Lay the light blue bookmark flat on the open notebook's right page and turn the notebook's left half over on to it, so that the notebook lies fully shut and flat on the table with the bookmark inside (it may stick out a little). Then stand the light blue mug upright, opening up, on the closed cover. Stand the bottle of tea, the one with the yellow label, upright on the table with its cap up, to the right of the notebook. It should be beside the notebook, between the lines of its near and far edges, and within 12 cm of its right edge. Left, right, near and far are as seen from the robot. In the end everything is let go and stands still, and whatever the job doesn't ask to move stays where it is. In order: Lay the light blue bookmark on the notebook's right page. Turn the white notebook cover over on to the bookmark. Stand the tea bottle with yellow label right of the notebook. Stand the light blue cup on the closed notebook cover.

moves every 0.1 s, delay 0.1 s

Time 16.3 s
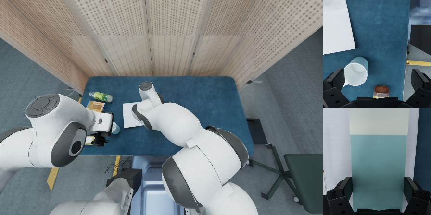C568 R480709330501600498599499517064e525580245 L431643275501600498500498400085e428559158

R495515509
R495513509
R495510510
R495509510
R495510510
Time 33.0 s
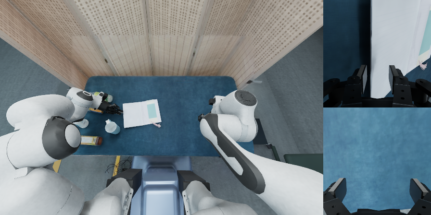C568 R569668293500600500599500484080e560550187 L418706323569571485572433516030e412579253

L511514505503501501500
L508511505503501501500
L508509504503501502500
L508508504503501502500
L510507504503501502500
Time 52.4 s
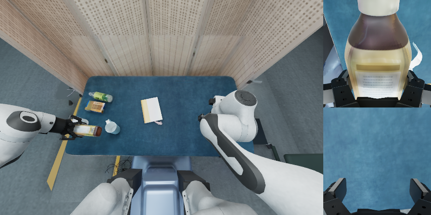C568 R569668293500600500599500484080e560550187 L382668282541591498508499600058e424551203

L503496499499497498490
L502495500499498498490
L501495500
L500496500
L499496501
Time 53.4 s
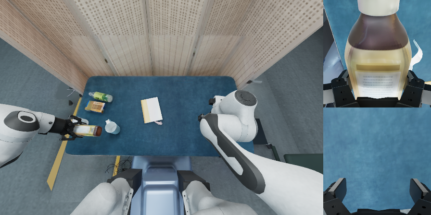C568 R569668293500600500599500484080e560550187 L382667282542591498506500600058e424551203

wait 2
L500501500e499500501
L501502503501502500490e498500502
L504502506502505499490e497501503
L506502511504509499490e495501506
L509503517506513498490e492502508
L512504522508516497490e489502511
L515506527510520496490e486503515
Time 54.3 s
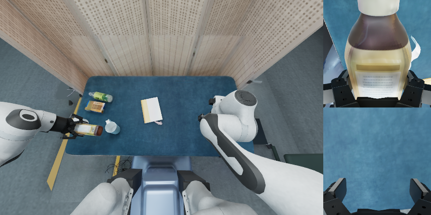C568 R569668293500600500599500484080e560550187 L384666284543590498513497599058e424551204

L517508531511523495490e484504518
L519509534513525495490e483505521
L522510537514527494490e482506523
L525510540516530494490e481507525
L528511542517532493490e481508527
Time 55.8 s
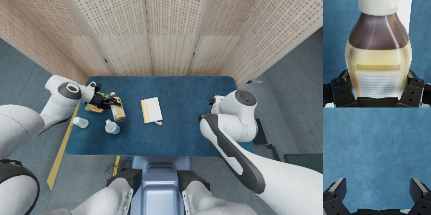C568 R569668293500600500599500484080e560550188 L427671322563577493578438509058e414559227

L560518539528534488490e495523540
L562518536529534487490e498524539
L564518534529533487490e500526539
L564518532529531486490e501526538
L565518529529530486490e503527537
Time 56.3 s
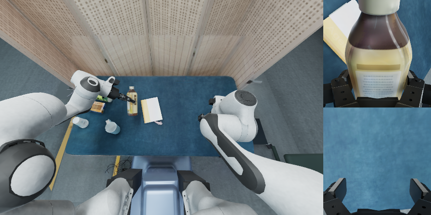C568 R569668293500600500599500484080e560550188 L451674333572569489558432455058e414565239

L564518526529528486490e505528536
L563518523529527486490e506528534
L563518520528525486490e508528533
L561518518527523486490e509528531
L559518516526521486490e510528530
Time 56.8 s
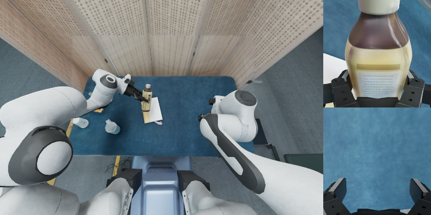C568 R569668293500600500599500484080e560550188 L476676339579559484523447418058e416573249

L557517514525519486490e511528528
L554517512524518487490e511527526
L551517510523516487490e511526524
L548516509521514488490e511525522
L544516507519512489490e511524520
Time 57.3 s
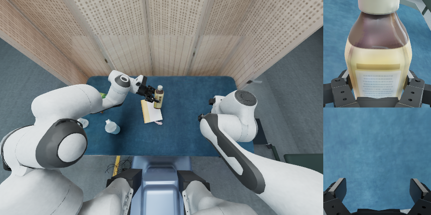C568 R569668293500600500599500484080e560550188 L496678341584550479493472404058e420580256

L540516506518511490490e511523518
L536515505516509491490e510521516
L532514505514507492490e509519514
L527514504511506494490e508517512
L521513504509504495490e507514510
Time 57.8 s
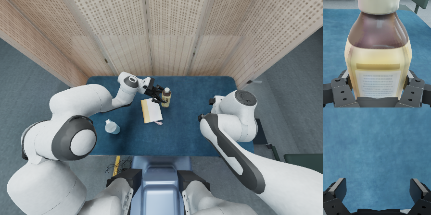C568 R569668293500600500599500484080e560550188 L509679341587544477478492403058e423585261

L516513504507502497490e505512508
L511512504505501498490e504510506
L508512503503500499490
L506511503
L506511502
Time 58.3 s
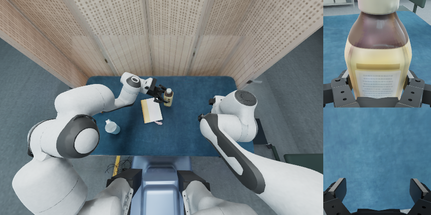C568 R569668293500600500599500484080e560550188 L512680342588542476475498403058e424587262

L506511501
L506512501
L506511501
L505508501
L503504501
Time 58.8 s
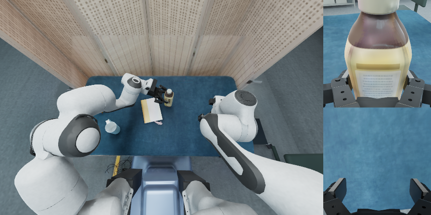C568 R569668293500600500599500484080e560550188 L513682342588542477475499403058e425588263

hold
L499498501
L498498501
L498499499
L498499498
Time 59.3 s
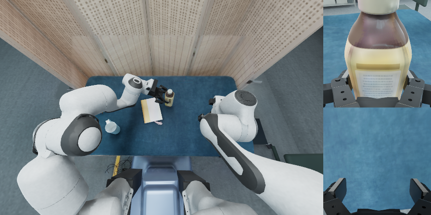C568 R569668293500600500599500484080e560550188 L514683343588542477475500403058e425589263

L498500498
L498500498
L498503498
L499506498
L499509498
L499511498
L499513498
L500514498
L500514499
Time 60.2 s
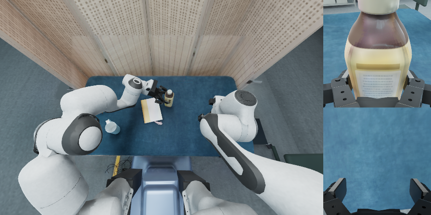C568 R569668293500600500599500484080e560550188 L513685342588542477475500403058e425590264

L500514499
L501514500
L501514500
L501511501
L501511501
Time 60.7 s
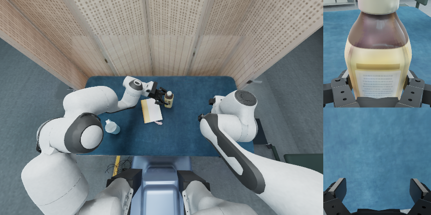C568 R569668293500600500599500484080e560550188 L513689342588542477476499403058e425592265

L501511501
L501511502
L502512502
L502512502
L502512502
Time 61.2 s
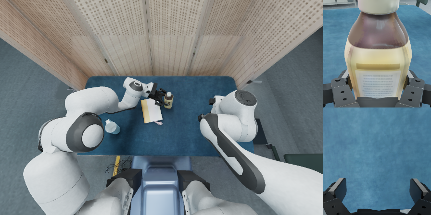C568 R569668293500600500599500484080e560550188 L513691341588542478476499403058e425593266

L502512502
L502512503
L502512503
L502512503
L502513502
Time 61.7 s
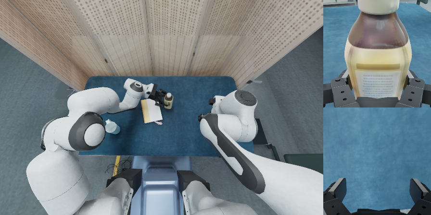C568 R569668293500600500599500484080e560550188 L513694342588542478476499403058e425595266

L502513502
L502515502
L502515501
L501515501
L501515501
L501514501
L501514501
L501514501
L500500500500500500490
L500500500
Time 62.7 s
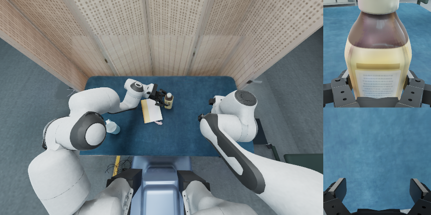C568 R569668293500600500599500484080e560550188 L513695342588541478476499403058e425596267

hold
hold
L500500500500500500528
L500500500500500500528
L500500500500500500528
L500500499500500500520
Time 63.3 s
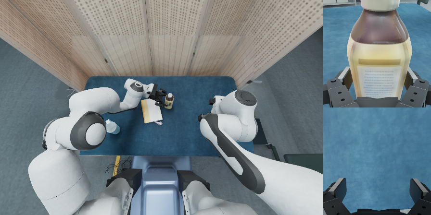C568 R569668293500600500599500484080e560550188 L513694342588541478476500403069e425596267

L500501498500500500511
L500501498
L500501498
L499501498
L499501498
L499501498
L499501498
L499501498
hold
L494492500
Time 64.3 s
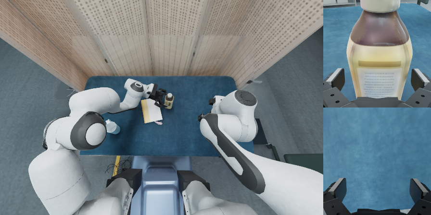C568 R569668293500600500599500484080e560550188 L514695342589541478476500403085e425596267

L489483502
L480467504
L473453505
L467441505
L464437504
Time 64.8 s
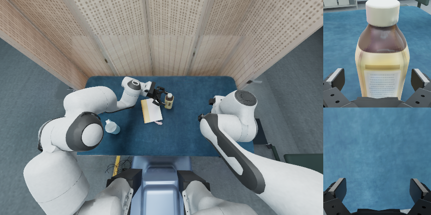C568 R569668293500600500599500484080e560550188 L509688345589540479476502403085e423593265

L464438502497500503460
L465442499497501503460
L470453496497501504460
L475462495497502504465
L483478493497502504474
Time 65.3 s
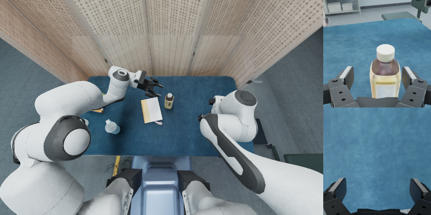C568 R569668293500600500599500484080e560550188 L498666349590539480477503403058e419584259

L490490492497502504483
L494498492497502504493
L496501491497502504500
L496501491497502504500
L496501492497502504500
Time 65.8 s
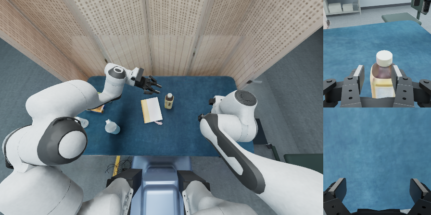C568 R569668293500600500599500484080e560550188 L496662349590539480477503403036e419581257

L496500493497501504500
L497498496498501503500
L498498497
L498498498
hold
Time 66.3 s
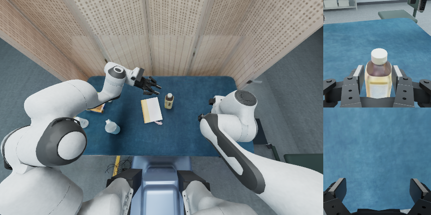C568 R569668293500600500599500484080e560550188 L495662347588541478476499403036e419581257

hold
hold
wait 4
L498504498502501501500e501498499
L489513490505503507500e503491493
L473525478509507516500e507480483
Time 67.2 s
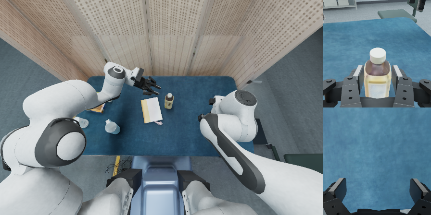C568 R569668293500600500599500484080e560550188 L494663346588542477475499403036e419579255

L452535466515510526500e512467470
L431539455520514534500e518455456
L411534445524518539500e522446441
L396523438527523541500e524442428
L387510432527526541500e523443416
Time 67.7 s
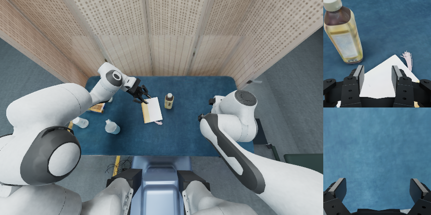C568 R569668293500600500599500484080e560550188 L471677334562574474458504409036e422570246

L387498428526529539500e521447407
L395490427524531534500e518455403
L411486429522532529500e514464403
L429486434519531523500e510474408
L449488442516529518500e506482417
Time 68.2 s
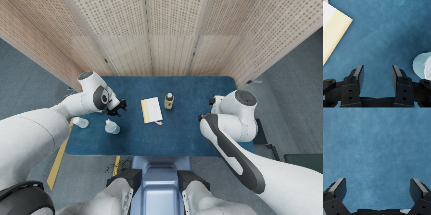C568 R569668293500600500599500484080e560550188 L429678310513598485427499432036e427554219

L467491454513524513500e503489432
L483494470510518508500e501494451
L495497485507512504500e500498470
L501498496505507501500
L503499503504504500500
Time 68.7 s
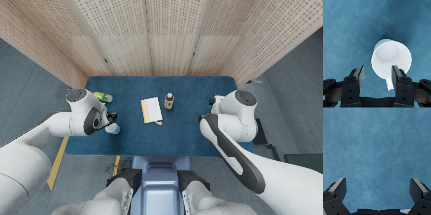C568 R569668293500600500599500484080e560550188 L416675295495600494414493450036e428550198

L502500506503503500500
L501500506503503500500
L501500506503503500500
L501500505
L501500503
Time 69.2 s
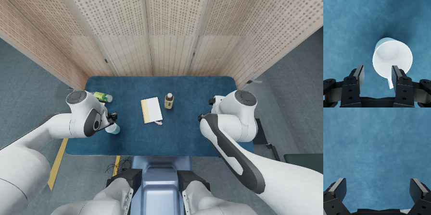C568 R569668293500600500599500484080e560550188 L416675296495600497412494452036e428550197

hold
hold
hold
hold
L500512500
L500524500
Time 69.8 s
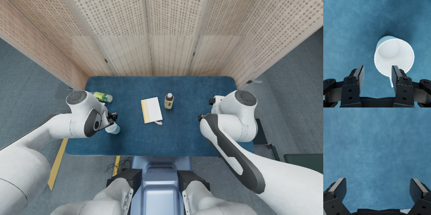C568 R569668293500600500599500484080e560550188 L417675296495600498412495453036e428550197

L500536500
L500542501
L499541502
L499536503
L499527504
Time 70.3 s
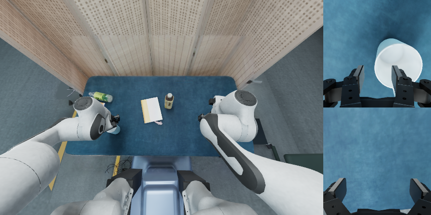C568 R569668293500600500599500484080e560550188 L417686295495600499411495454036e427551203

L499521504
L499517504
L498515504
L498514503
L499514503
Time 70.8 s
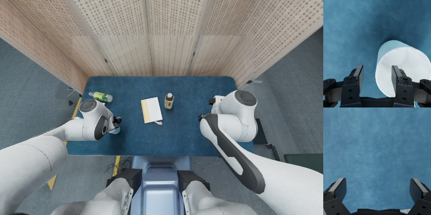C568 R569668293500600500599500484080e560550188 L417692296495600498411495455036e427552210

L499514503
L499515502
L499512502
L499509502499497500500
L499506502499497500500
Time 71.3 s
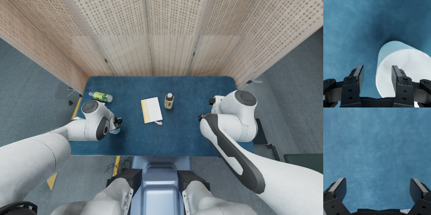C568 R569668293500600500599500484080e560550188 L417696296495600498411495455036e427553213

L499504503
L499504503
L499504503
L499504503
L499503504
L499501504
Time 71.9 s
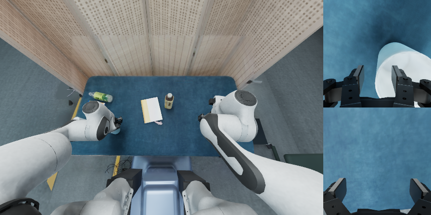C568 R569668293500600500599500484080e560550188 L417697295495600498412495454036e427553214

L499500504
L500500502
hold
hold
hold
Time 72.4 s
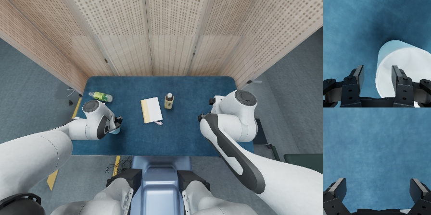C568 R569668293500600500599500484080e560550188 L416697297495600497412495453036e426553216

hold
hold
hold
hold
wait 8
L500499499500500500464
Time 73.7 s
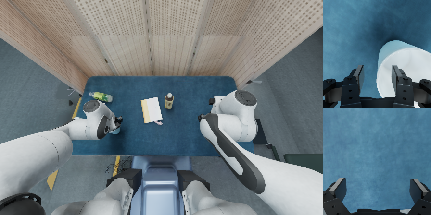C568 R569668293500600500599500484080e560550188 L417697297495600497412495453036e427553216

L500499499500500500464
L500499499500500500467
L500499499500500500477
L500499499500500500486
L500499499500500500495
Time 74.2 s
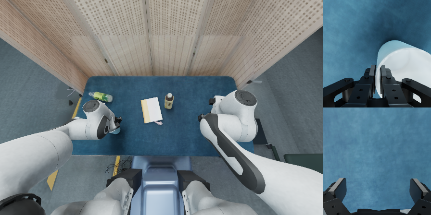C568 R569668293500600500599500484080e560550188 L417697296495600497412495453005e427553215

L501500499500500500495
L500500500500500500495
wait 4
L505491502
L509481504
L516465508
L521452512
L521449514
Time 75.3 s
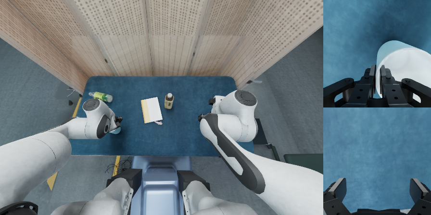C568 R569668293500600500599500484080e560550188 L419693297495600496412494453005e427552212

L520453513
L514468509
L510483505
L507494503
L506499502
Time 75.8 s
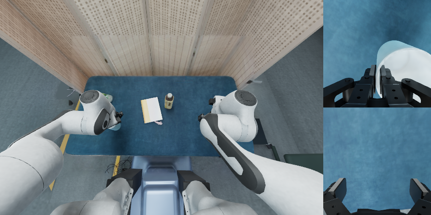C568 R569668293500600500599500484080e560550188 L423680299493600498412493454005e429551203

L506500503
L506500503
L505500503
L503500504
L501500503
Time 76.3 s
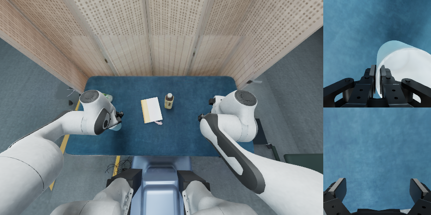C568 R569668293500600500599500484080e560550188 L424680299495600498412494452005e429551203

L499500503
L499501502
L498501501
L498501501
hold
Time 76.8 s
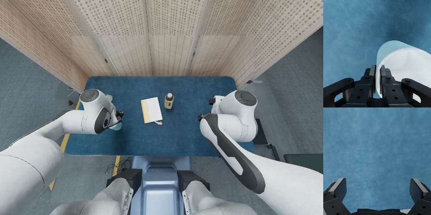C568 R569668293500600500599500484080e560550188 L425679300495600497412494452005e429551203

hold
hold
hold
hold
hold
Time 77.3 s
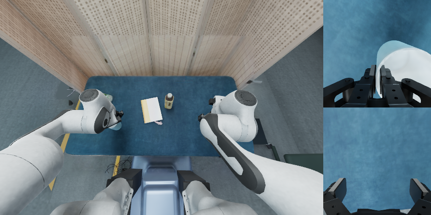C568 R569668293500600500599500484080e560550188 L424680300495600497412495453005e429551204

L506499504500504500495e500500503
L520498517500513500495e502502513
L541498535500525500495e505505528
L566499553500538500495e511509545
L590502564499548500495e519514558
L608507566499554500495e528520566
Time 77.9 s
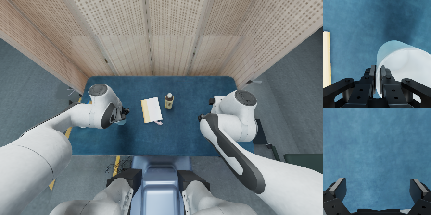C568 R569668293500600500599500484080e560550188 L436677309495600500402495479005e431552209

L616512561499555500495e536525566
L611516551499552501495e541527560
L593516539499544502495e539527549
L563513528499531502495e530522535
L530508520499517502495e517514522
